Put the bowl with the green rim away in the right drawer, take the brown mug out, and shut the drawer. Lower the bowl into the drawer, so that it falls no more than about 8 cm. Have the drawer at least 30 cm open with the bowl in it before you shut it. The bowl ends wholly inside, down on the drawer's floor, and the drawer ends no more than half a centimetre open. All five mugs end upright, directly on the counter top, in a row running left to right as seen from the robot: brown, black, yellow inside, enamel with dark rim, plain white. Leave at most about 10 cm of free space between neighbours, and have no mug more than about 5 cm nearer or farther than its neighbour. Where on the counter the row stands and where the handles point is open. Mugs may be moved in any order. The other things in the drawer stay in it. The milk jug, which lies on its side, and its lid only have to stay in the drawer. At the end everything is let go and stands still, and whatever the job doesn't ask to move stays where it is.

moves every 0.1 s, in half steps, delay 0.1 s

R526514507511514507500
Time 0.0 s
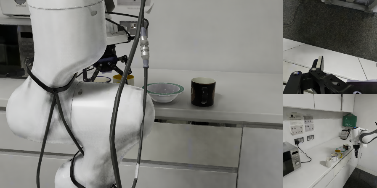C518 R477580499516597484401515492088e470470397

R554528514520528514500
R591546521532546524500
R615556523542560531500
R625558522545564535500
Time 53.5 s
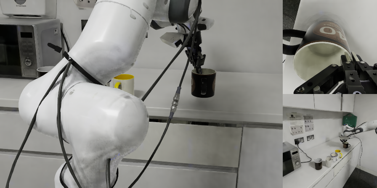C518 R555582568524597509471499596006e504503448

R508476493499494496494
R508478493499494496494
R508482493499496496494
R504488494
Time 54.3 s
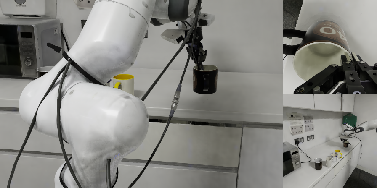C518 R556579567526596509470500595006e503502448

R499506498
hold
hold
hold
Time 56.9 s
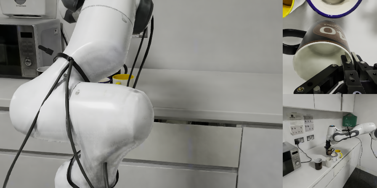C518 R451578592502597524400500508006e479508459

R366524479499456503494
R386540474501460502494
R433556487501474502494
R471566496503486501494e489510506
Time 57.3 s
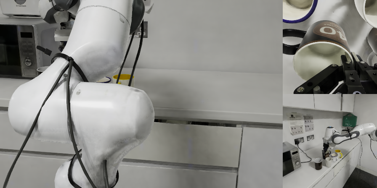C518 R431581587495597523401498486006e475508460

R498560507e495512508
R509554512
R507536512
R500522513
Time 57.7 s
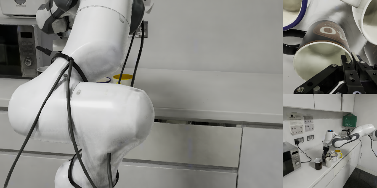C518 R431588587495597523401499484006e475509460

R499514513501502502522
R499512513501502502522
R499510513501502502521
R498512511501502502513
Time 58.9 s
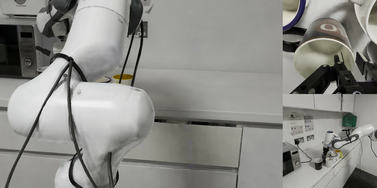C518 R431590588495597524401499484027e474510460

hold
hold
hold
hold
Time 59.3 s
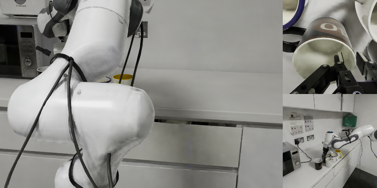C518 R431591588495597523401498484027e474510461

R501468491
R503440484
R504406475498504501500
R509382462497508499500
R519392454495526498506
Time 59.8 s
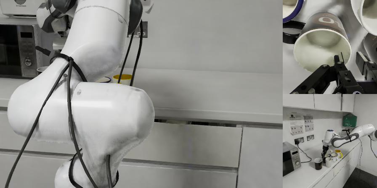C518 R430584589493597525401497485027e474508460

R529412451493544498506
R552450434489572500506
R574482419487592500500
R597504400487606499500
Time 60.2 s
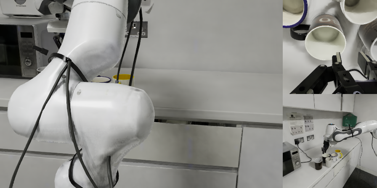C518 R432571585496597524400494506034e473502455

R609512385486612497500
R615514374486616497500
R617514367487618499500
R613514368489614498500
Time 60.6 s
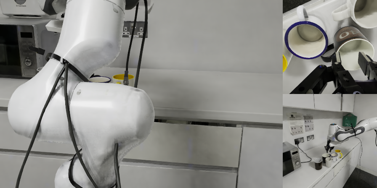C518 R445573575505598518417494556035e474495449

R607514370489608498500
R586512387490588497500
R568510402490570497500
R542506424492546496500
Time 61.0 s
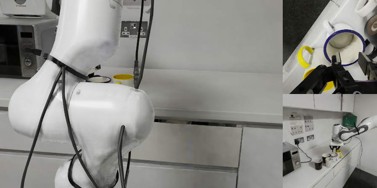C518 R458575564510599510453496588035e475488442

R525504442494528496500
R515502454496518495500
R511500460496512495500
R512500464496510495500
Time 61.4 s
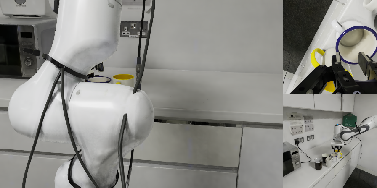C518 R461576560511599507464497593035e476486439

R511498466496508495500
R510498471497506497500
R509498479
R506498487
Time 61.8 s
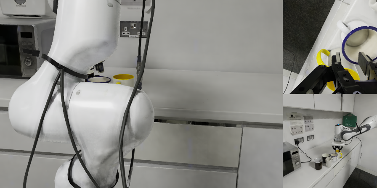C518 R463575556513599505467499595035e475485437

R502500495
hold
R495502504
R496502506
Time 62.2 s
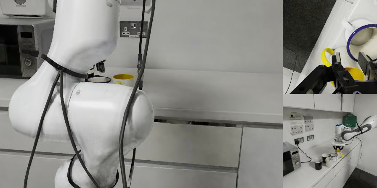C518 R463575555513599505468500595035e475484436

R496502506
R496502506
R498502505
R498502507
R498502507
R498502507
R499528509
R499554513
R501576515
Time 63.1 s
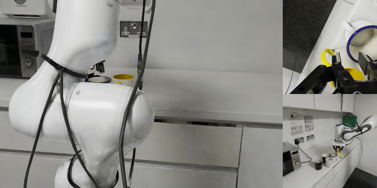C518 R463576555513599504468500595035e475484436

R506590515
R511582513
R515566512504500494500
R514540510504500494500
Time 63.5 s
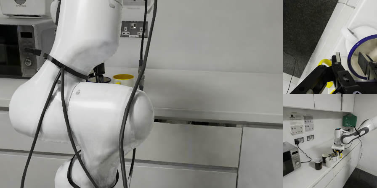C518 R462588556510599503468500595035e477487441

R514520508504500494500
R511508507504498494465
R511504507504498494465
R511506507504498494467
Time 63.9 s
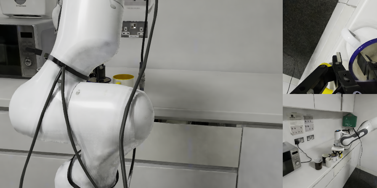C518 R463592556510599503468501595028e477489442

R513506506504498494476
R513508506504498494486
R512510504504498494491
R512480504504498494491
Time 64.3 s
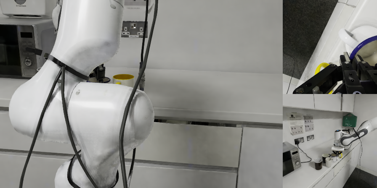C518 R463592556510599503468500595009e477489442

R512452504504498494491
R512434504504498494491
R511420502504498492491
R509434497502498493491
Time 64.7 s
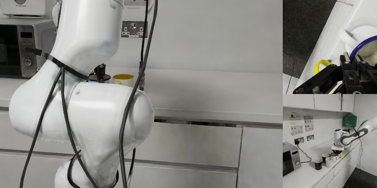C518 R463588557511599504469499595009e477488441

R504454494
R504474494
R504486494
R505488496
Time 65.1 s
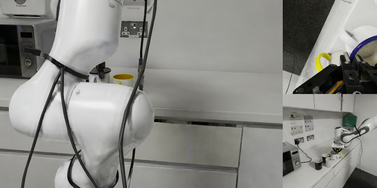C518 R463583557512599505469499595009e476487440

R505488496
R503488497
R504488499
R504490499
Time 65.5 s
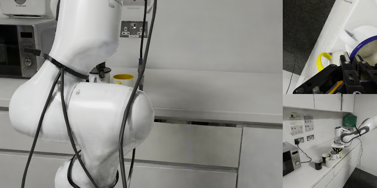C518 R464582557512599505469499595009e476486439

R503494501
hold
hold
R503504501
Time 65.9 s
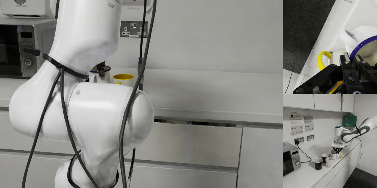C518 R464581556513599505468500595009e476486439

R503502501
hold
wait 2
R501470502
R501438502
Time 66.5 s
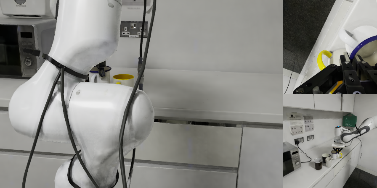C518 R464581557513599505468500595009e476486438

R501392502499500503491
R499356498
R518344502500502506491
R536348506499502509491
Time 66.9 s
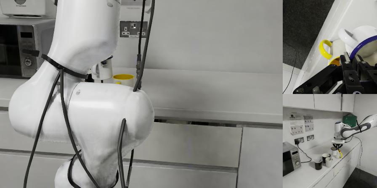C518 R466566557516599505468500595009e475484437

R577392516497502510491
R614434526498502511491
R639478536498502511491
R648506543496502512491
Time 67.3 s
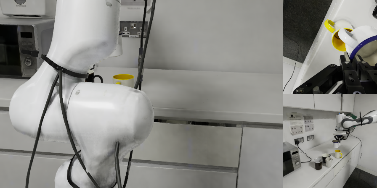C518 R479547558516599505469500595009e477484435

R641540546496500512491
R631562549497500514491
R607600546499500513491
R586626543500500513491
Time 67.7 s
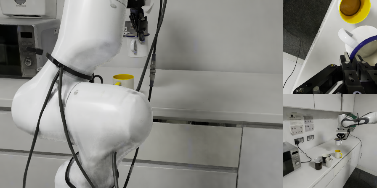C518 R503551561515599502469502595009e484488440

R561646539502500512491
R547656534502500512491
R532650524503502509491
R523640517503502507491
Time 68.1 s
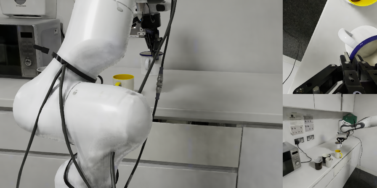C518 R514570566512599501469503595009e490494446

R511612511505500507491
R505588507504500505491
R500562506e501508508
R501548504e500506504
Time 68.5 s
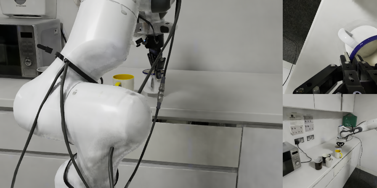C518 R516587567510599501469502595008e492498449

R500532504
R493524505504502505491
R493520505504502505522
R493518505504502505522
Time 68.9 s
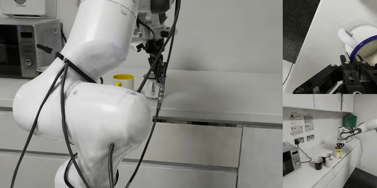C518 R517590567512599501469503595009e492499450

R493518505504502505522
R493518503504502505513
R493518503504502505505
R494516500502502506500
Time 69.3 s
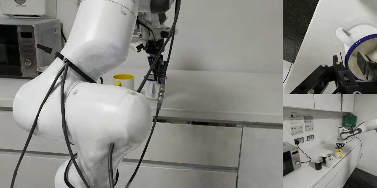C518 R517591567512599502469502595030e492499450

R496512500
R496506501
hold
hold
